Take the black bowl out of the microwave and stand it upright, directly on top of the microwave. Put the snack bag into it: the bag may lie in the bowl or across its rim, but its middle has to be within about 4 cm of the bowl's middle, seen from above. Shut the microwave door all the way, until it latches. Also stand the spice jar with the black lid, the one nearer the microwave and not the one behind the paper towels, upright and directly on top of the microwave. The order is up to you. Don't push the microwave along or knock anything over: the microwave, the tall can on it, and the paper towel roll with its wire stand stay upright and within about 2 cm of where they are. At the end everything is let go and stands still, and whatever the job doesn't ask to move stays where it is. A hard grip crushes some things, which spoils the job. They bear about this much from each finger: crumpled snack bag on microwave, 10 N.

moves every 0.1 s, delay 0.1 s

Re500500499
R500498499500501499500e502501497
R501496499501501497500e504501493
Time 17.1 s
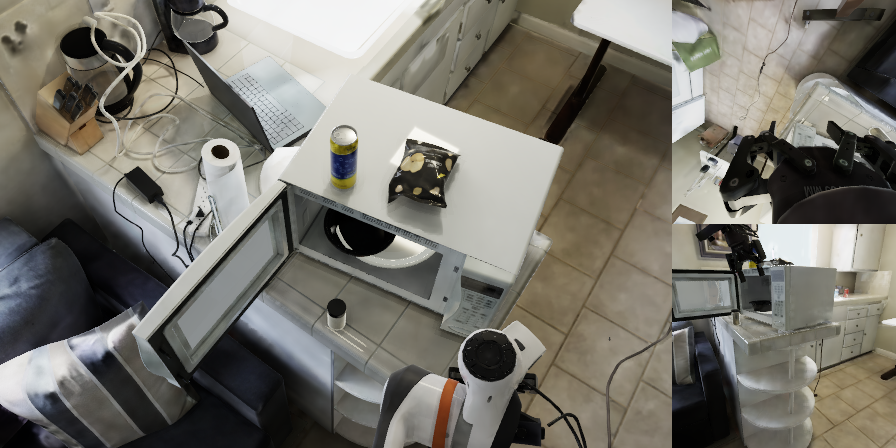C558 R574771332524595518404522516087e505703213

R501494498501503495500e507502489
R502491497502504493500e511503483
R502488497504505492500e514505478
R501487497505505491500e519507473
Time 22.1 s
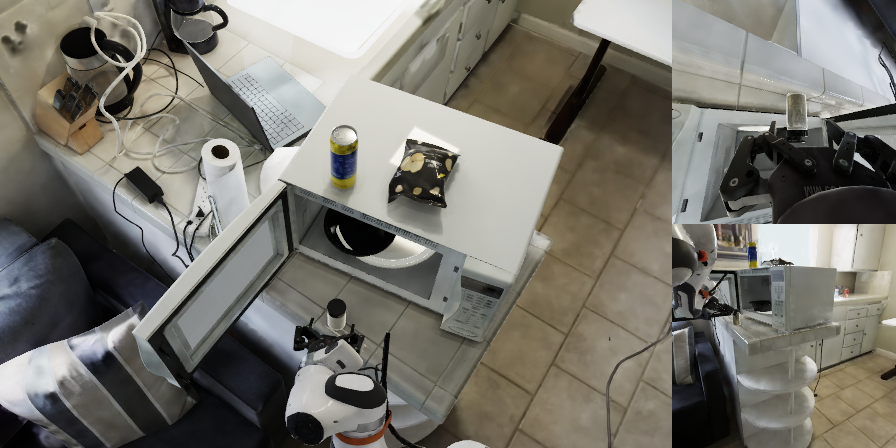C558 R501815383513557581401500516087e574745252

R503503518
R503503517
R503502516
R502502516
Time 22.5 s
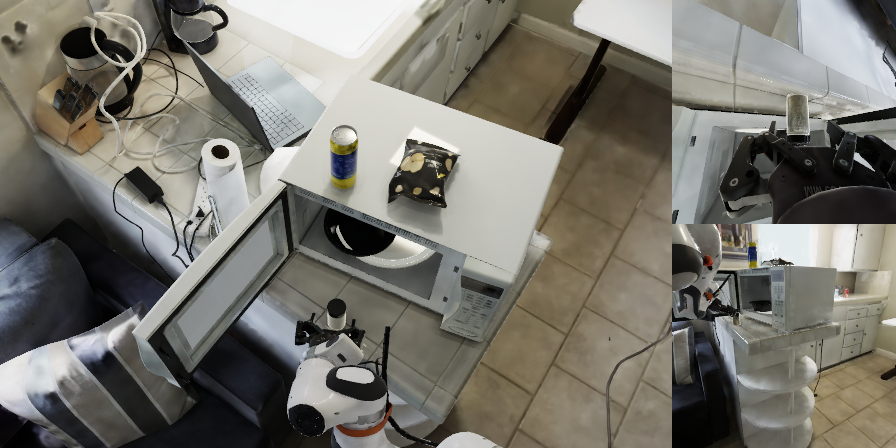C558 R502818386513557581401500516087e574747255

R502502515
R502502515
R502501514
R502499512
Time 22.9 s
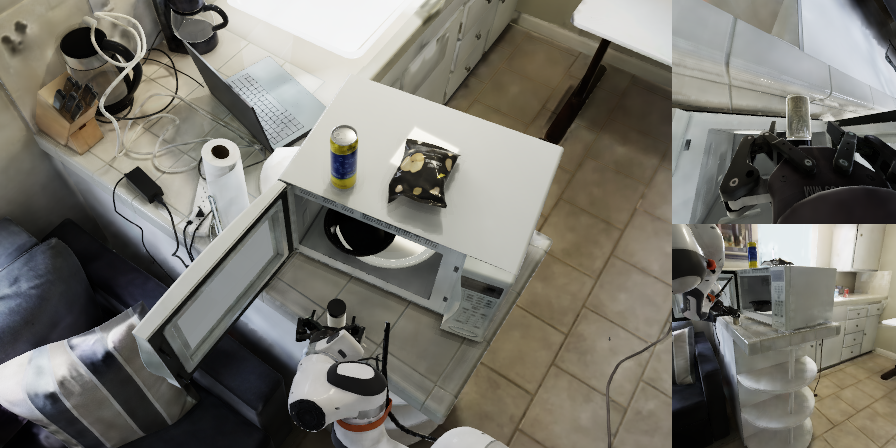C558 R502819389513557581401500516087e573748257

R502497510
R502496508501500500460
R502496507501500500460
R502496506500500500460
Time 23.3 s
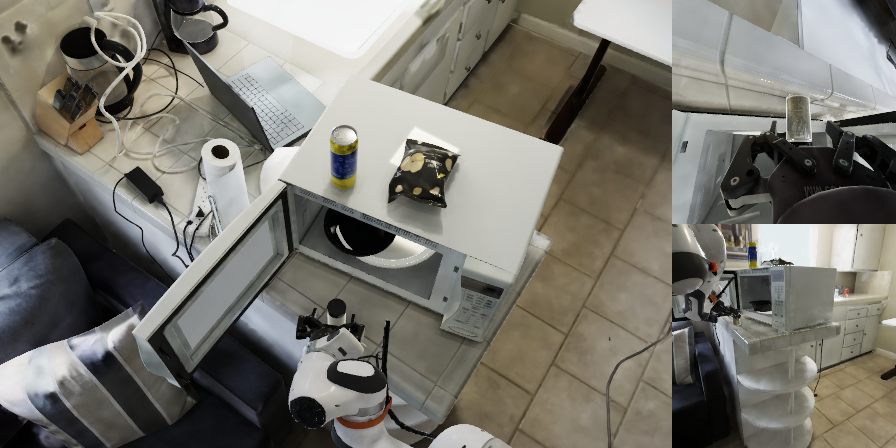C558 R502820390513557581401499516080e573749258

R502497505500500500460
R501498504500500500460
R500499501500500500460
R500500500500500500460
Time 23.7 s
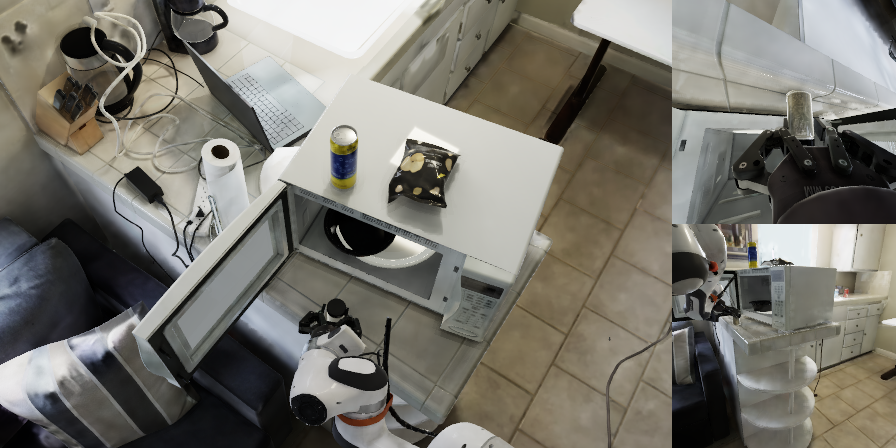C558 R502819391513557581401499516046e573749259

R500500499499500500460
R500500499499500500460
R500500499499500500460
hold
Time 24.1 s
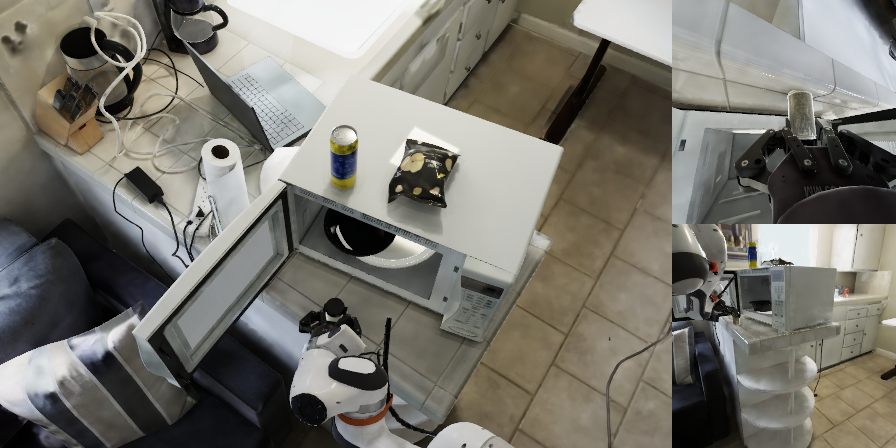C558 R502819392513557581401499516042e573749259

hold
hold
hold
hold
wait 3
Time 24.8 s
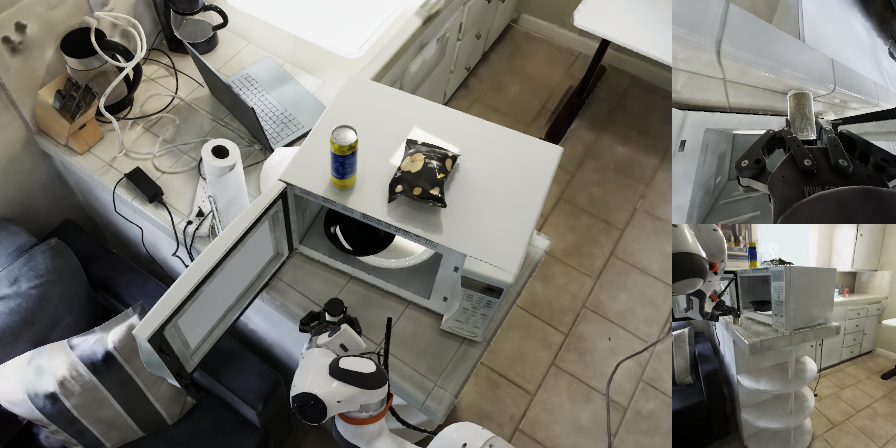C558 R502819392512557581401499516042e573749259

hold
R512481492
R524462485
R537443478
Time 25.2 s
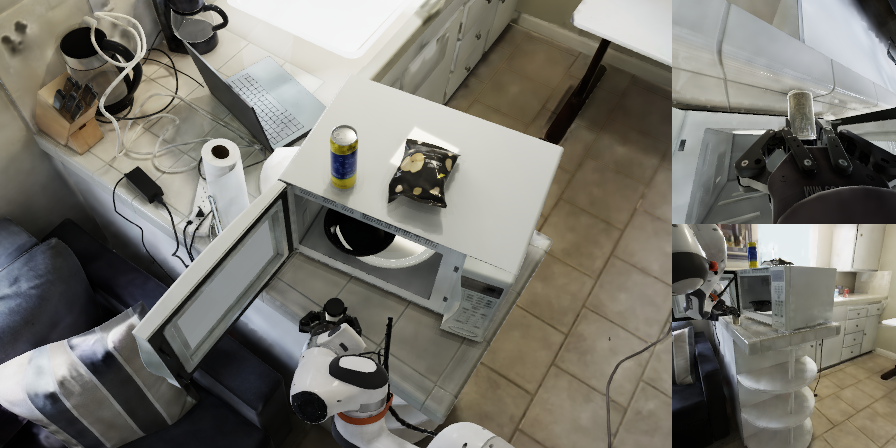C558 R503817391512558580401499516042e574748257

R546433472502502499490
R549433468502504498490
R546436467501506497490
R542439469500508497490
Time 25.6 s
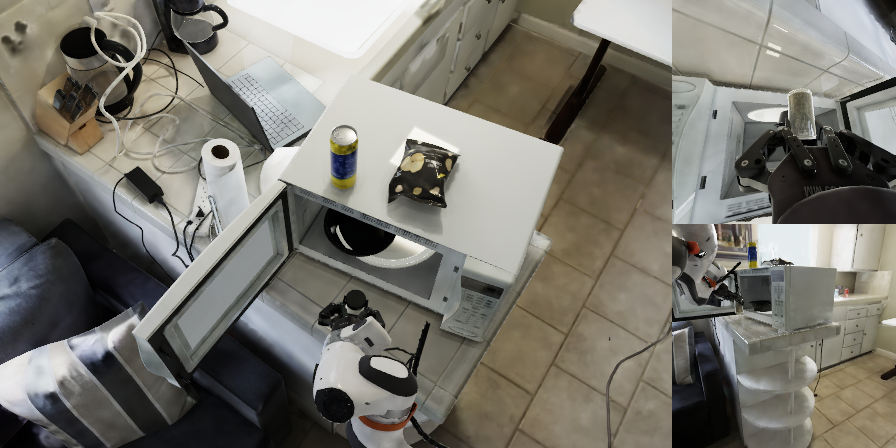C558 R515797386513557581402496518042e576744242

R539440472500510497490
R540441474499512496490
R542442474499513496490
R543442475499514496490
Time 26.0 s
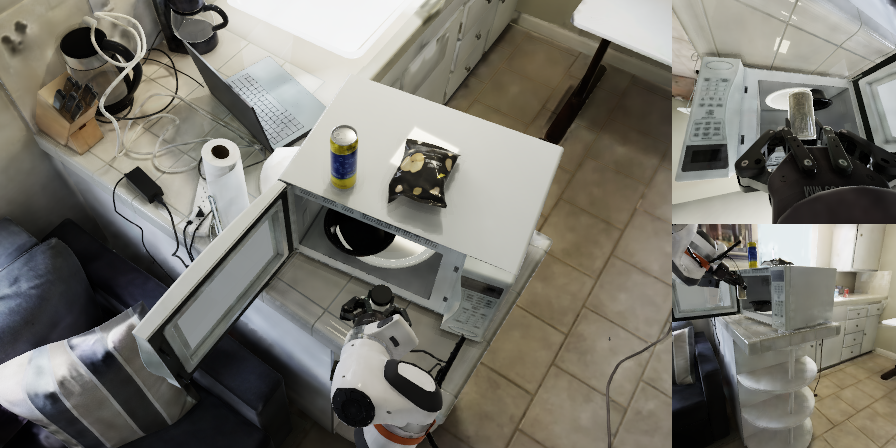C558 R527777380519557580404496526042e575740227

R545440476499514496490
R546439477499514497490
R545438478499514497490
R546438479499514497490
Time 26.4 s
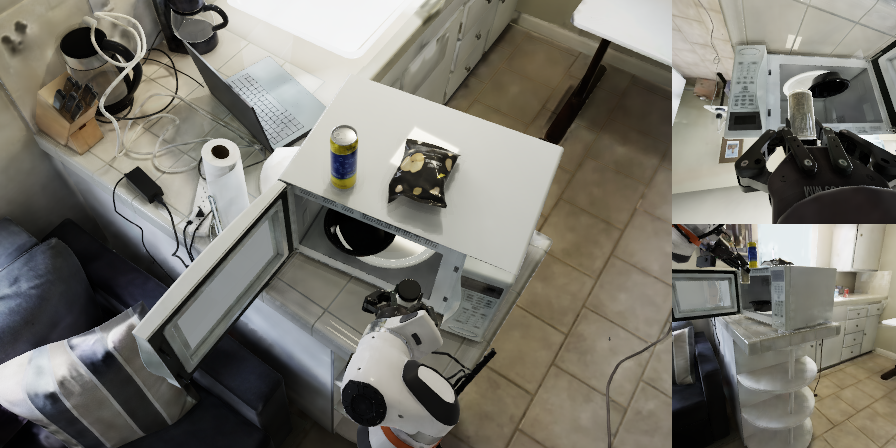C558 R539758373529557577407497538042e573736218

R546438480499515497490
R550442490499514498490
R553445500498514498490
R550462516498511498490
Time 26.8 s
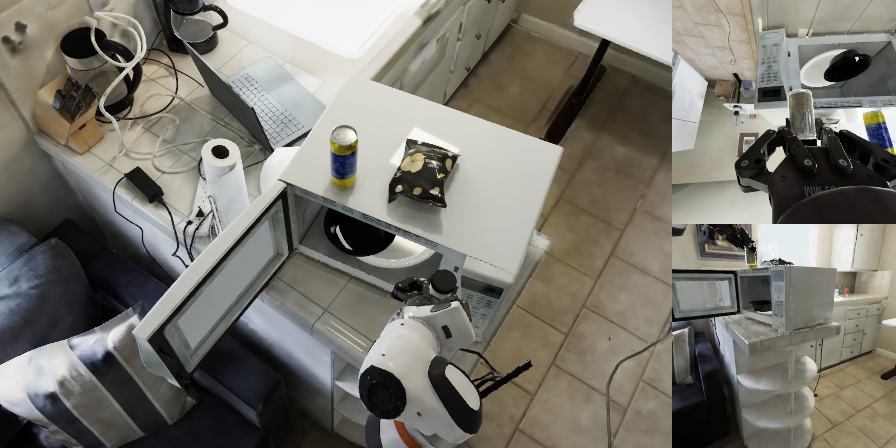C558 R553739369538557573413496549042e570734215

R543475527498508497490
R535486537498506497490
R524493533498505497490
R522495536499504497490
